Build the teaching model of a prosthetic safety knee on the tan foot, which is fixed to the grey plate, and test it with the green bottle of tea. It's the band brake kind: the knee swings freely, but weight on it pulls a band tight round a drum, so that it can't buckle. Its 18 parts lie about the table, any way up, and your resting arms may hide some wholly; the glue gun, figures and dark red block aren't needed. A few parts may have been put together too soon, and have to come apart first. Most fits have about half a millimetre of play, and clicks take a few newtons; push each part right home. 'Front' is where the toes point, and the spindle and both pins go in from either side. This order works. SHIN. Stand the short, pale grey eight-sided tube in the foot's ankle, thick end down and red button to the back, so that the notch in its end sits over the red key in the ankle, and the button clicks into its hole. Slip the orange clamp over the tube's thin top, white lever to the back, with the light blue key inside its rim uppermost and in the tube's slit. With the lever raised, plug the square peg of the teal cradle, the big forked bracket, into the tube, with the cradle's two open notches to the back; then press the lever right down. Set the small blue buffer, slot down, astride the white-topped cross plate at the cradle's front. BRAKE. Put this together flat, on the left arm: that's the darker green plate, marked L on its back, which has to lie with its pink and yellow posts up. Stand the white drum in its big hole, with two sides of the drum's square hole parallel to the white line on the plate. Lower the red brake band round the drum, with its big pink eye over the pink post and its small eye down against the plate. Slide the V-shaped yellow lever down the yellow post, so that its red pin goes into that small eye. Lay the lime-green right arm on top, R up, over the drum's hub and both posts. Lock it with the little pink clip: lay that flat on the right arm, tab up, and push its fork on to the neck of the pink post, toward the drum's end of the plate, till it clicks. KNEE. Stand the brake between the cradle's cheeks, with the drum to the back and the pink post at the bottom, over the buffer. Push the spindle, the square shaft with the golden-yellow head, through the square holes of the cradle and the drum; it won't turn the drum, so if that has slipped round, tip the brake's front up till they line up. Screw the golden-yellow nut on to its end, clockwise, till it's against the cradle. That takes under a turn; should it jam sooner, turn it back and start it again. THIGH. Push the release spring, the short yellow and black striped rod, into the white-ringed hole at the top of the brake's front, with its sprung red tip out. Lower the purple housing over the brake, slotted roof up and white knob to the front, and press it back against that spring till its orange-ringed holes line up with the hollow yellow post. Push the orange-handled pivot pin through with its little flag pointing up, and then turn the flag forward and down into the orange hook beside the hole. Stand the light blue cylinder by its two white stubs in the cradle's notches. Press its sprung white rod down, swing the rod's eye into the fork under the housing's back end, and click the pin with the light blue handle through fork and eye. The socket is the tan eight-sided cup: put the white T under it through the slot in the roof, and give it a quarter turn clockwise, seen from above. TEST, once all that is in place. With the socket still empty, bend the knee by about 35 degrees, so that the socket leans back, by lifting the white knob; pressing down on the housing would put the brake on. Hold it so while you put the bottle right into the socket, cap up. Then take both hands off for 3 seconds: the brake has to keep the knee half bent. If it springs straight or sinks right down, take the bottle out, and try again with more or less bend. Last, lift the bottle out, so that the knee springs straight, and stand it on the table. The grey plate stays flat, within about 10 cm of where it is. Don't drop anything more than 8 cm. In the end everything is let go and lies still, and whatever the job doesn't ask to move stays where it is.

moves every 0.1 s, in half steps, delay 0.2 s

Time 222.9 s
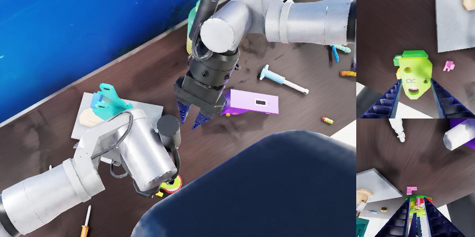C573 R508706309477590462588502453027e578613318 L491708279500600501530499595056e436625242

hold
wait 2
L504502500501498498490
L506504501
L504504500
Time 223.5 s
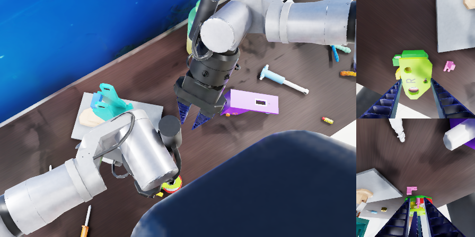C573 R508706309477590462588502453027e578613318 L491708279500600501530499595056e437626242

L503506499
L500508500
L500508500
L500508500
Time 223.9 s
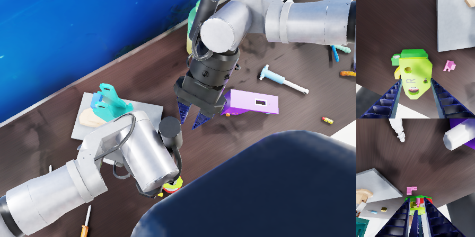C573 R508706309477590462588502453027e578613318 L492709279501600501530499596056e437626241

L500508500
L500508500
L502508501
L503508499
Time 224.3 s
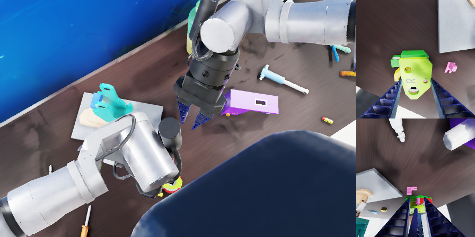C573 R508706309477590462588502453027e578613318 L492711279501600501529499596056e437627241

L500508500
L500508500
L500508500
L501506498
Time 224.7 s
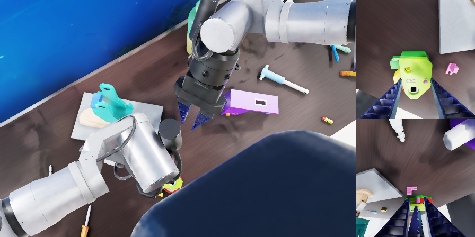C573 R508706309477590462588502453027e578613318 L492712279501600501529499596056e438627241

L501504498
hold
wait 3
L502502501498500499514
L502502501498500499508
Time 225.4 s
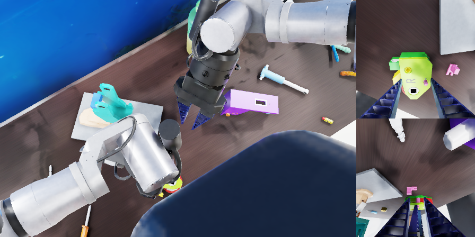C573 R508706309477590462588502453027e578613318 L492713279501600501529499596056e438628241

L500500500500500500506
hold
hold
hold
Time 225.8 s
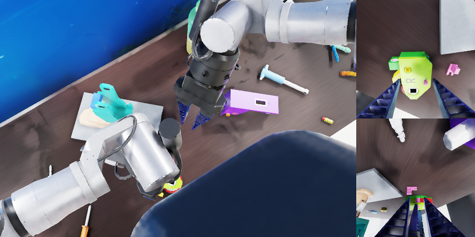C573 R508706309477590462588502453027e578613318 L492713279501600500530499596064e438628241

hold
L498480499
L498460499500498500500
L500458500502490496500
L496468498503482495500
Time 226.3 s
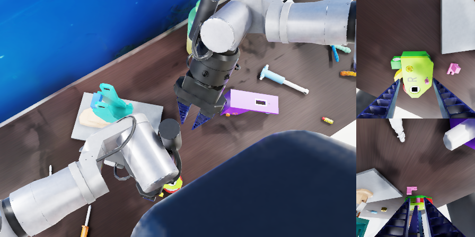C573 R508706309477590462588502453027e578613318 L492711278501600500529500596064e437627241

L493484492503474493500
L494494488504470491500
L499500493503482493500
L500498496503482493500e489518472
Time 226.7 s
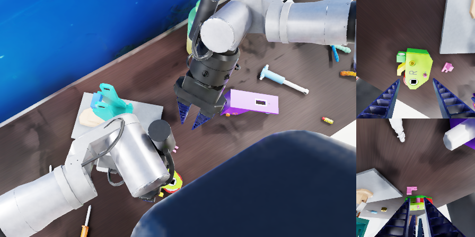C573 R508706309477590462588502453027e578613318 L490706278505600503514497599064e433626238

L496498494506474492500
L495500491503480495500
L497498492503480495500
L496496494504472491500
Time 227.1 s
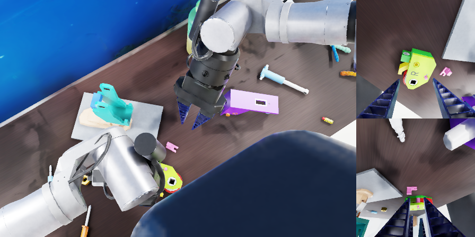C573 R508706309477590462588502453027e578613318 L489706276509599506498494600064e429629231

L497498492503480493500
L501498498502494496500
hold
hold
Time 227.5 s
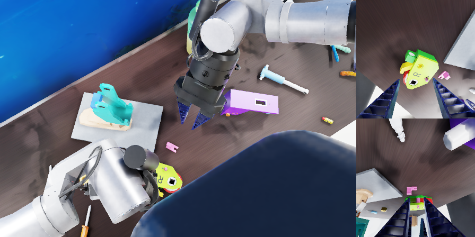C573 R508706309477590462588502453027e578613318 L488706275511599510483492598064e427631227

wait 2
Le511524487
Le524548474
L505500498e534558470
Le540558468
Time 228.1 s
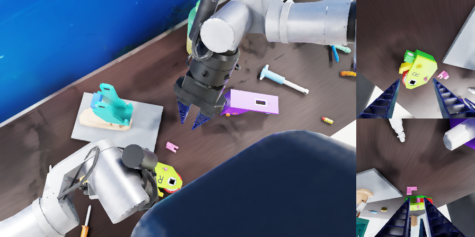C573 R508706309477590462588502453027e578613318 L488706275512599510484492598064e428633225

Le548562465
L496502498e556564462
L495502497e563564461
L494502495e569562462
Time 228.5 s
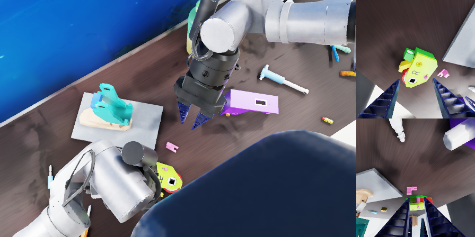C573 R508706309477590462588502453027e578613318 L489706276512599511484491598064e434643220

L492502494e567554466
L493502492
L495504493
L493502497
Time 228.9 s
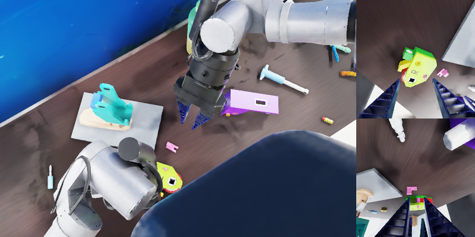C573 R508706309477590462588502453027e578613318 L489706276512599511484491598064e443651216

L495500497
L496502498
hold
hold
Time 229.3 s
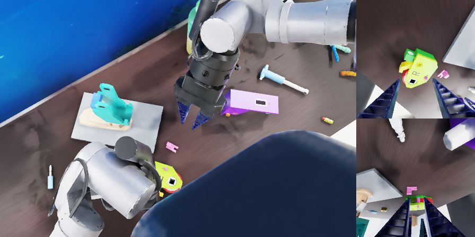C573 R508706309477590462588502453027e578613318 L489706275512599510483492598064e445652214

hold
hold
hold
R476500482501500498500 L497500496502486496463
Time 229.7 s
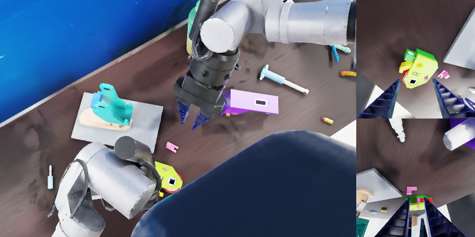C573 R508706309477590462588502453027e578613318 L489706275512599510483492598064e446653214

R450502465500502496500 L493500492503472493463
R457500469 L495500491503480495475e474492481
R473514478 L495498493503478495494e467488480
R474530476502500496500 L492498494505472494500
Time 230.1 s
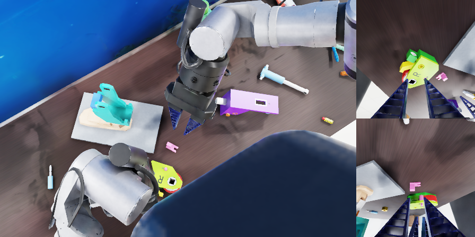C573 R502706305479590462588501453027e574614319 L488706274514598513472492596030e446654210

R479520479 L493500488507468490500
R493506497 L491500487505466489500
R502502505 L492500489505466489500e488498456
L491500491505466489500e485496457
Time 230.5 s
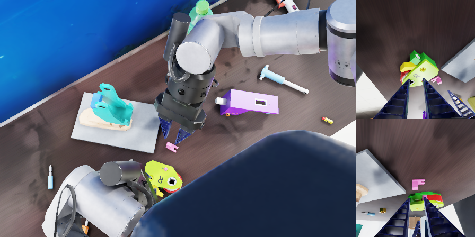C573 R497709300480590462588500453027e569616318 L487706273515597518455491589027e443654204

L491500487504468491500
L493498488504466491500
L492498489504464491500
L492500489505466489500
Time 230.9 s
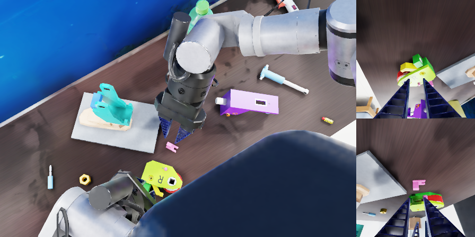C573 R497709301480590462588500453027e569616318 L485706270517595526431493572027e443655194

L493500488505466489500
L491500487504466491500
L494500490506466492500
L495502493507466490500
